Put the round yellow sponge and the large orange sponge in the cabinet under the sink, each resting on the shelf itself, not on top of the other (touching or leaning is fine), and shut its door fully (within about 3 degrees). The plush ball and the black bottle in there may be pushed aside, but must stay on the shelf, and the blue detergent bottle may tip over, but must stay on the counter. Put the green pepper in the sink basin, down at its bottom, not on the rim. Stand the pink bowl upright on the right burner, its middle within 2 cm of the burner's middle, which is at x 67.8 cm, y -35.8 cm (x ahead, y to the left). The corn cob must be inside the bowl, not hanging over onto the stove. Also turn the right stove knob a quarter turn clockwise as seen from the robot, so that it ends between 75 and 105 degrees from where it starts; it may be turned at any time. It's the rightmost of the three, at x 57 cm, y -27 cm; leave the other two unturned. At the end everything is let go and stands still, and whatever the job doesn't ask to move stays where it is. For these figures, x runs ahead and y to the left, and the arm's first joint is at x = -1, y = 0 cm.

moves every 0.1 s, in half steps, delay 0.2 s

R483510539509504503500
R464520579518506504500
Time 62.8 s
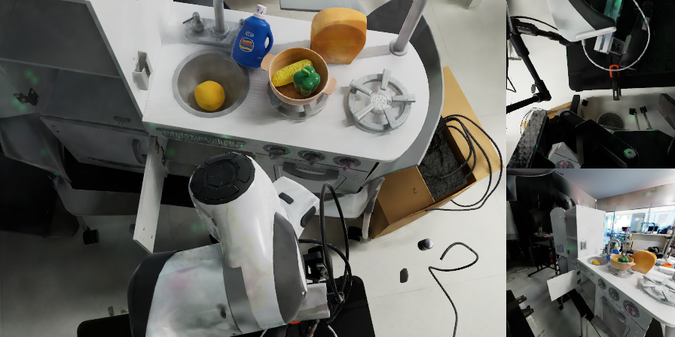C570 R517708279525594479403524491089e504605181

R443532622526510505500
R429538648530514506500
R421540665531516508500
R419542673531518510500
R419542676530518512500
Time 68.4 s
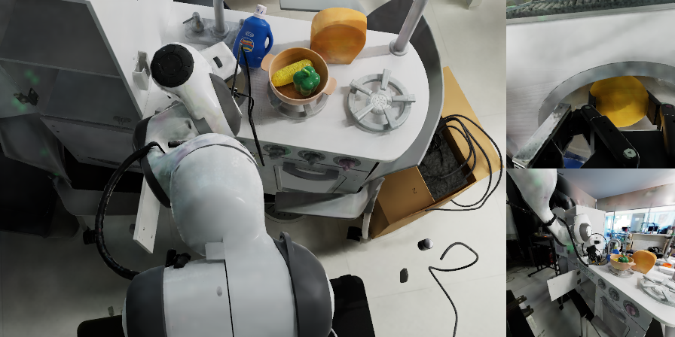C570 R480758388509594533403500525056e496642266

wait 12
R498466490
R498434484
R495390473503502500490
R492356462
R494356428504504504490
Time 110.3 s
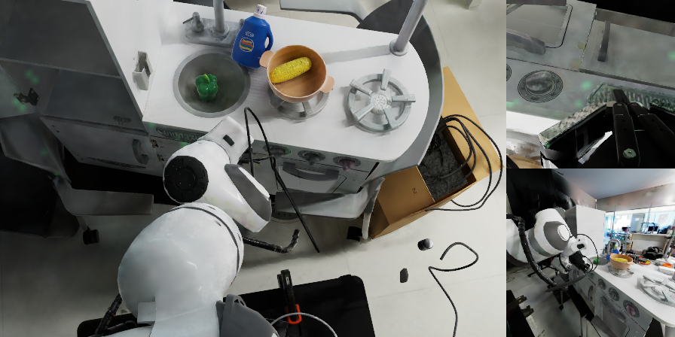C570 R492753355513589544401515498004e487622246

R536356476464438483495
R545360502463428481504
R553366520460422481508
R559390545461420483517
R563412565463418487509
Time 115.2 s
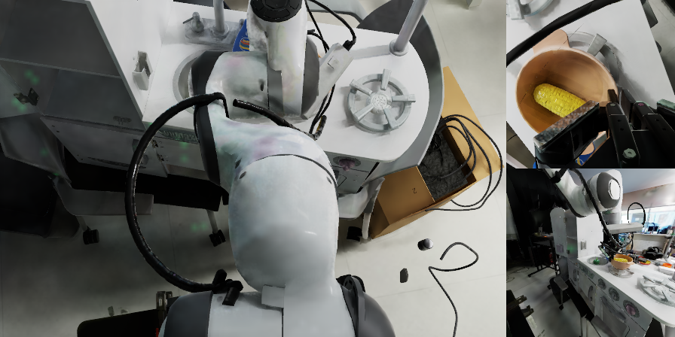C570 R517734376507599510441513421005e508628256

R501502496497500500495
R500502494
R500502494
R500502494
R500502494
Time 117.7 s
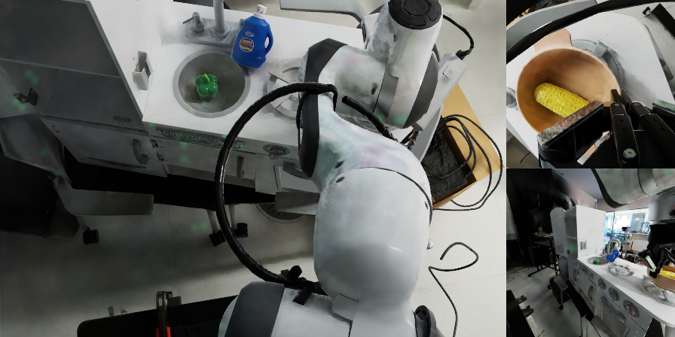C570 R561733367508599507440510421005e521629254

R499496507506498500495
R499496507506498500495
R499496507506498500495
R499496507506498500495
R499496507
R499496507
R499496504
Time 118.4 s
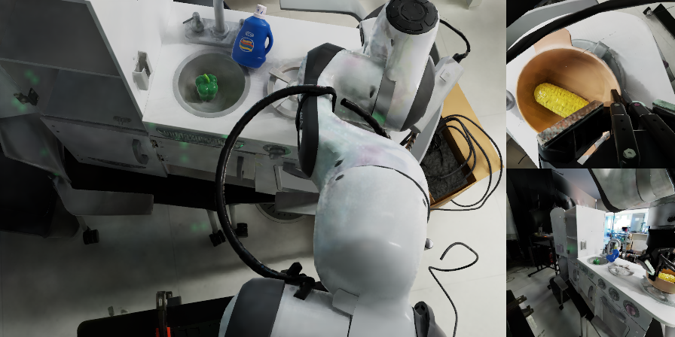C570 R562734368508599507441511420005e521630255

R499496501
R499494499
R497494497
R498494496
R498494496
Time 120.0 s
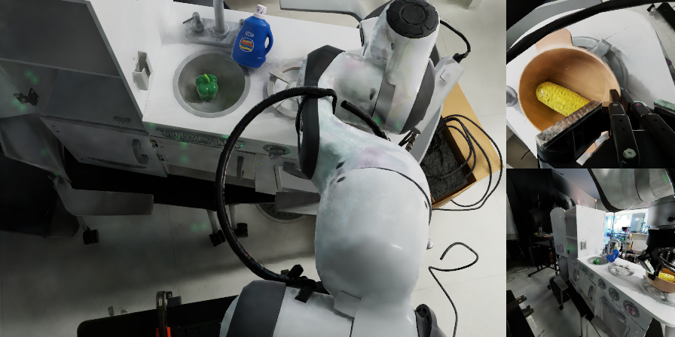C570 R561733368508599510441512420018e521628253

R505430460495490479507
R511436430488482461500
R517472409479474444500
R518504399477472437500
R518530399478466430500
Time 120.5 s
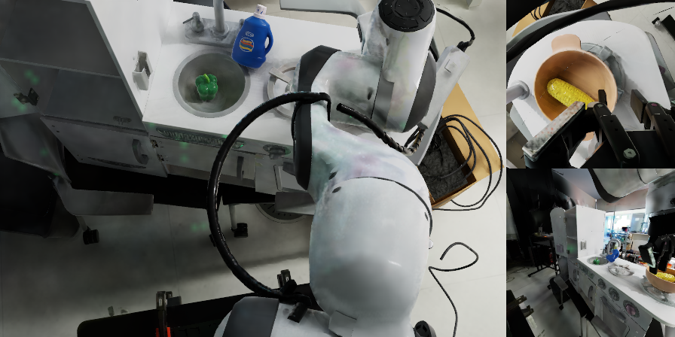C570 R564723363521597508451518415035e518623249

R520546400481458427500
R514552406484450427500
R505552414488444428500
R495550427491442431500
R487546438493440435500
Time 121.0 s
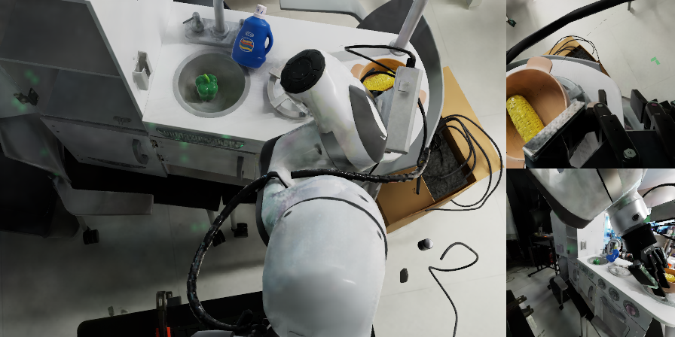C570 R567732346562578507488518402035e509618243

R479544455493440441500
R477542470493438444500
R474540484491438448500e471514519
R476540496489436451500e471520528
R472540509486436457500
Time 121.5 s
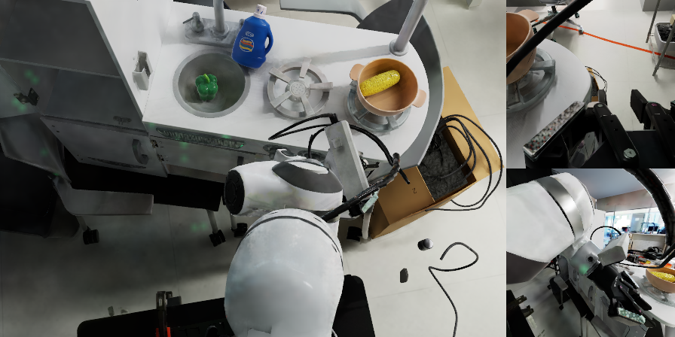C570 R563743334579553532535504406035e503617243

R468540519485436458500
R464538526485436461500
R460538531485434464500
R460536534488434466494
R460534536489434468494
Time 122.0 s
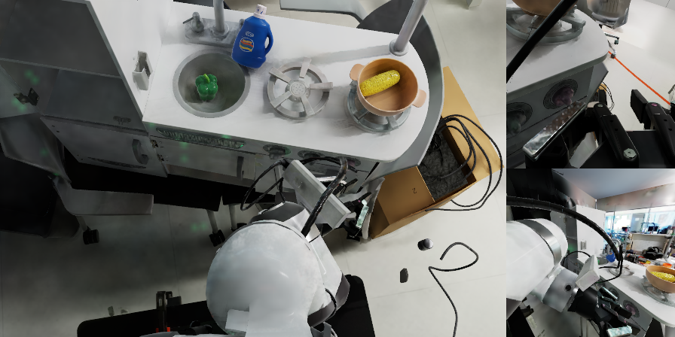C570 R556752333571541558569478431035e499620246

R461532538492438468494
R461530538495438468500
R473520535501456479500
R485512530504474487500
R495502526507488496500
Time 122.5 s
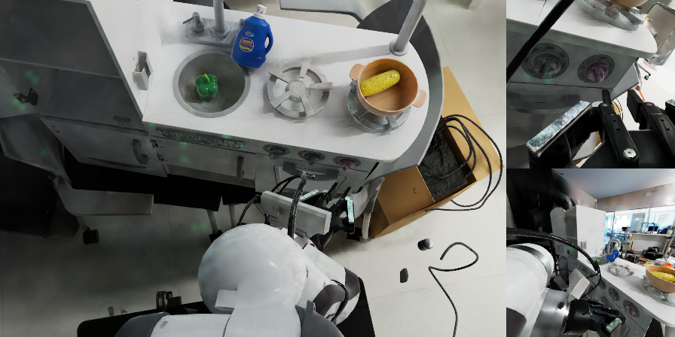C570 R548759335552536578583458464026e497624251

R498496526507492498500
R501492525508494500500
R502492524508494500500
R502496521506496500500
R500502517
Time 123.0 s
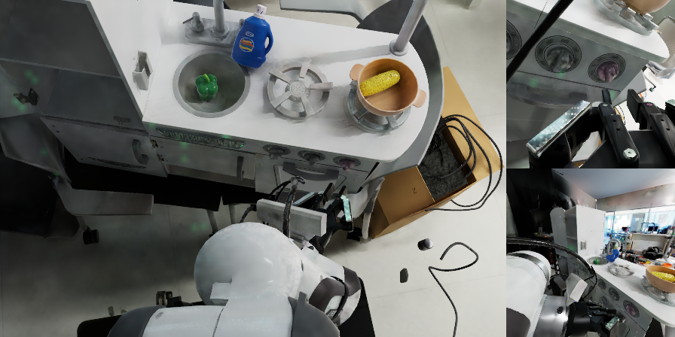C570 R548759337549534580584456467026e496625253

R499504513
R500504508
R502502504
hold
hold
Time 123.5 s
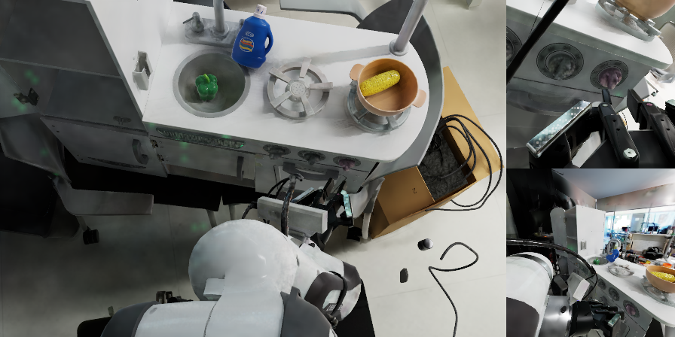C570 R547759339548532581584457468026e494627254

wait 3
R504506507
R509514517497500503500
R515518528
R522524535
R528524540
R531522543499502501500
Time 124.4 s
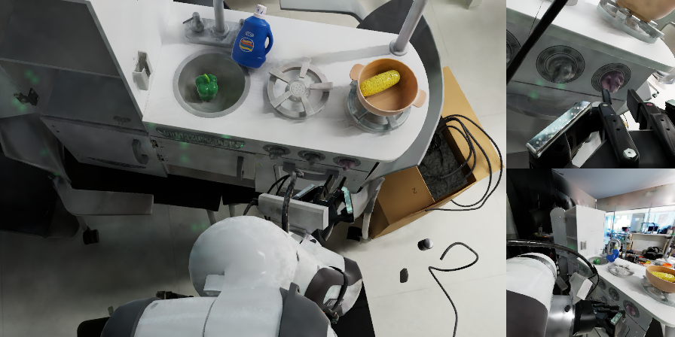C570 R548760342547532582584457468026e495628255

R524518533
R515516519
R507516510e497514511
R503512503e496508507
R501510501497502503474
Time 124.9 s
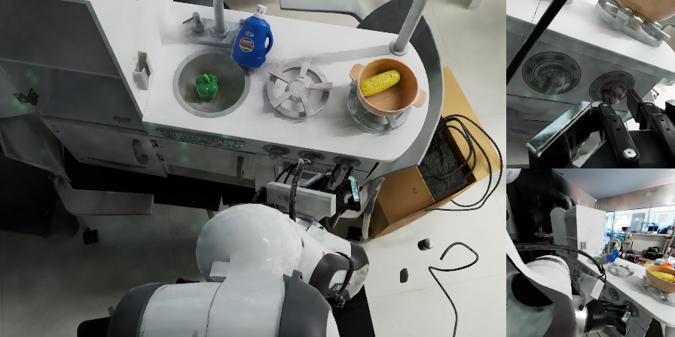C570 R552761347548531582584457467026e495631258

R501508501499500501474
R499506501509508517478
R500504503521514533488
R500504503535522553488
R500504503544528567488
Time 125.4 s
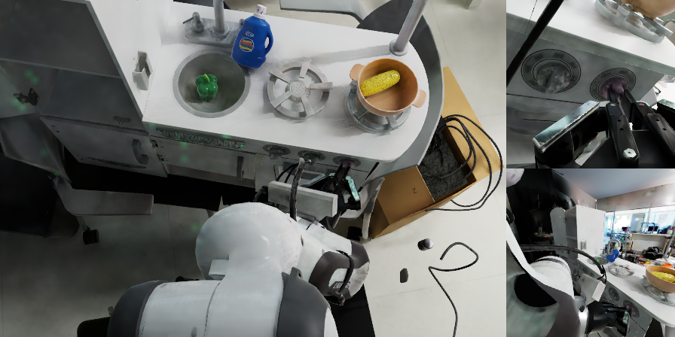C570 R552762347548532582586463464013e496632259

R500504503553532578490
R500502503559534583490
R500502503562536589490e537502505
R500500503563536590490e534504505
R502500504562534589490
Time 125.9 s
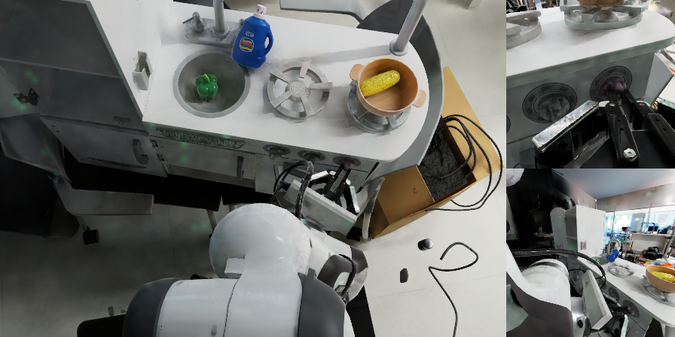C570 R551762347549529582579525444014e500632259

R503498503562532586490
R503498503559530580490
R504498501556528578490
R504498501550524569490
R506498500544522561490e518506504
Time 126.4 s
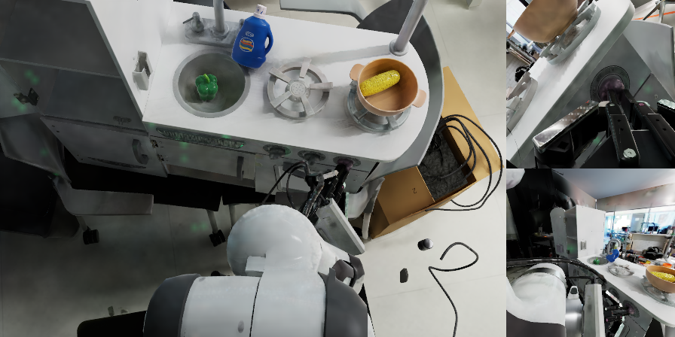C570 R551762347550525583545574451013e504632260

R506500500529514542490e511504503
R507500501518510522490
R507500501509506511490
R507500501504504504490
R506500497504504501514
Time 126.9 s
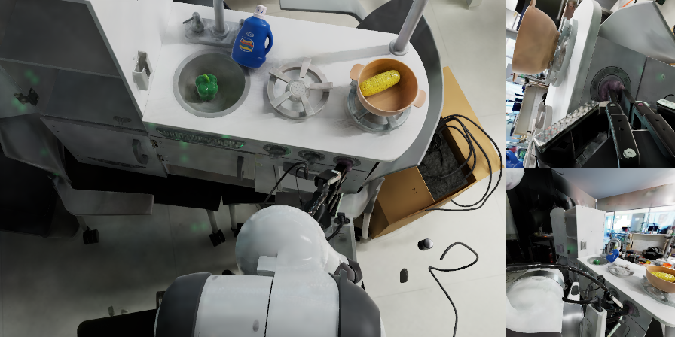C570 R551762347550524583520591463012e506633260

R503498491503504500505
R497496483503504500512
R491494475
R483488462501502499510
R476484450e475478482
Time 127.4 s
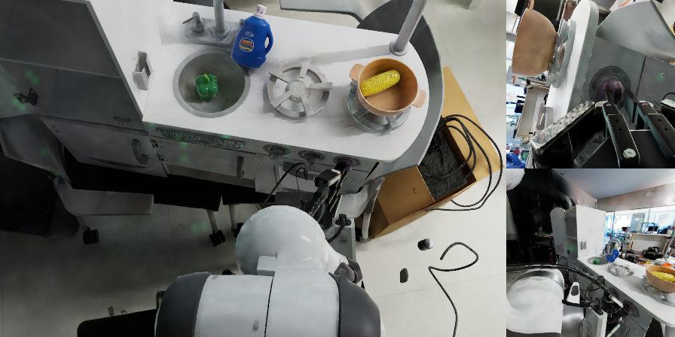C570 R550762347550524583518591463025e506632260

R470476441503502497516e470472474
R467466436503504497511
R471462440503504497520
R479460444503504497511
R490462458504504496509
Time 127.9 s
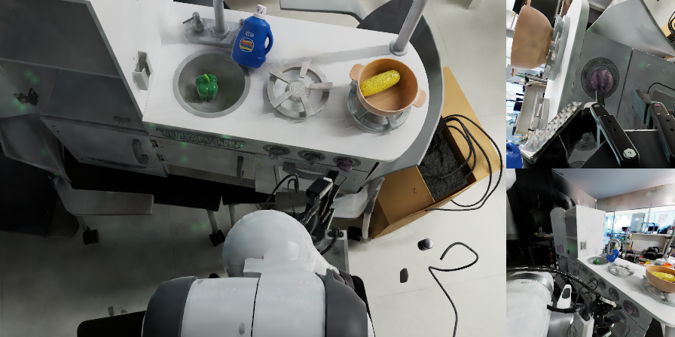C570 R545763340549525583518591462041e503631259

R498464468504506496500
R501468476504506496500
R502472480503504497500
R501474482
R501474482
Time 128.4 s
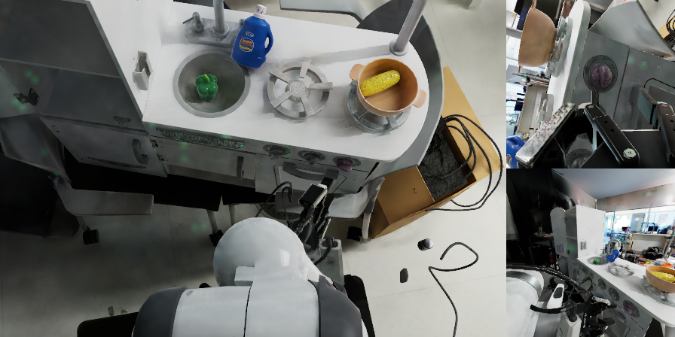C570 R544762337549524583518591463050e502629257

R502476483
R500482489
R500490494
hold
hold
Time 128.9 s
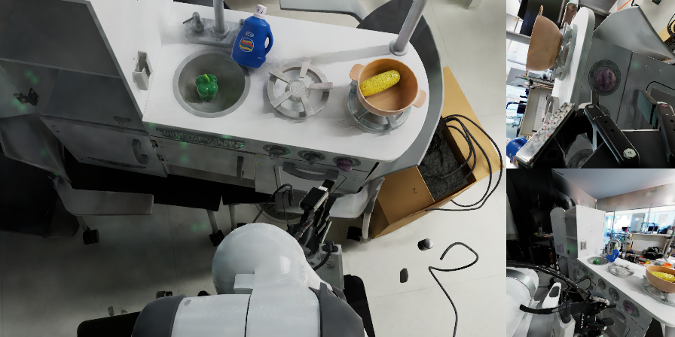C570 R544758335551523583517592464050e502627255

R500504503
R500504503
R500504503
R500504503
R500504503
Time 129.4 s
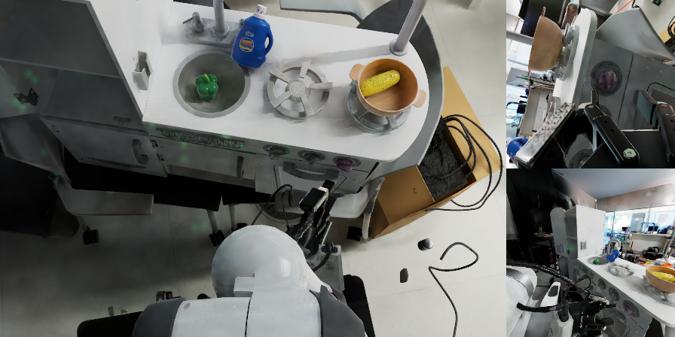C570 R544758335551523583518591464050e502627254

R500504503
R500504503
R500504503
R500504503
R500504503
R500504503
R500504503
R500504503
R500504503
R500504503
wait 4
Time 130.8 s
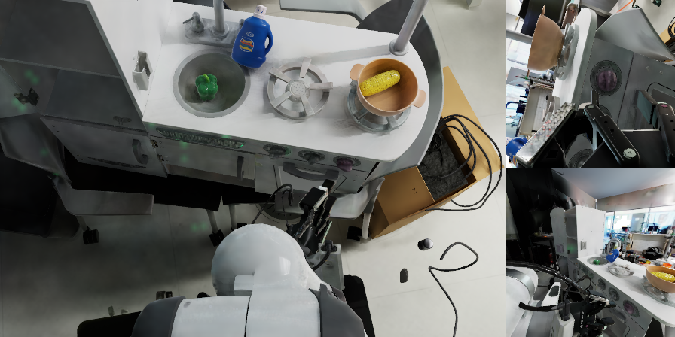C570 R544758335551523583519591463050e501627255

hold
hold
hold
hold
hold
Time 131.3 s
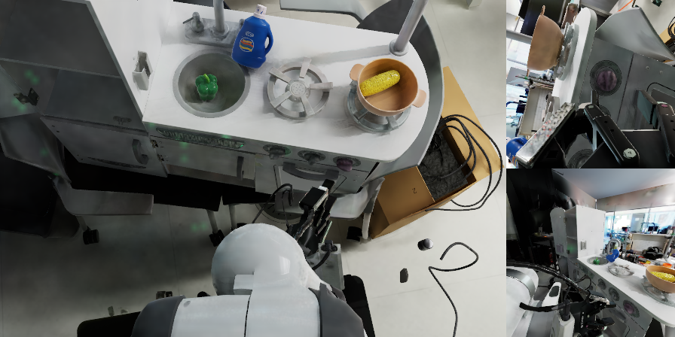C570 R544758335551523583519591463050e501627255

hold
hold
hold
hold
hold
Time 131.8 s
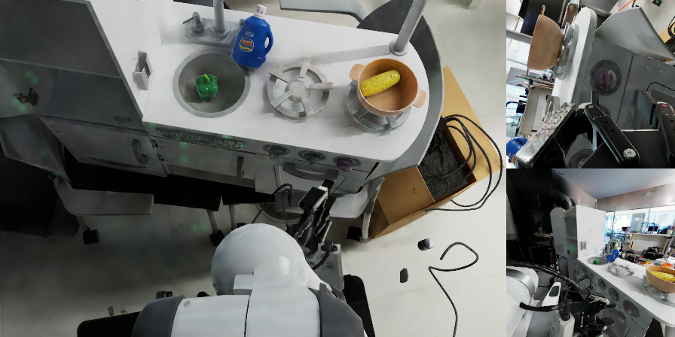C570 R544758335551523583519591463050e501627255

hold
hold
hold
hold
hold
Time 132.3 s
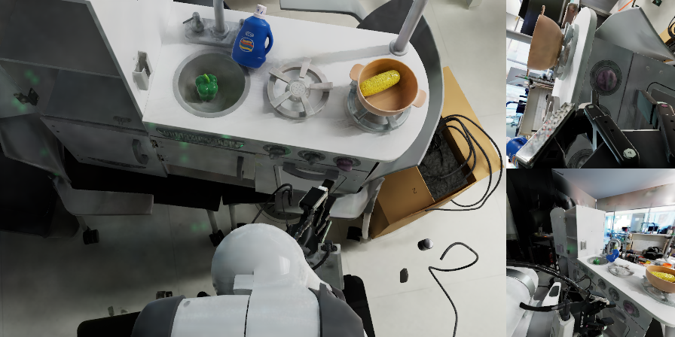C570 R544758335551523583519591463050e501627255

done
